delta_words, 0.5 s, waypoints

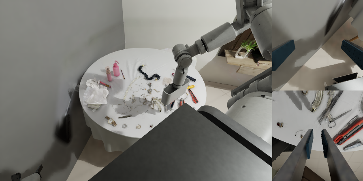R 201 625 448, 0 100 0, 80 0 60, 16. L -551 782 141, -32 69 65, 89 -1 45, 94. Base. Head -38 47. Camera 722, 0 73 68, 100 0 0

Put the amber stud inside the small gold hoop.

R up 1 away 2 tipaway 0 close 1 L right 0 tipaway 0 B500500500 E500499
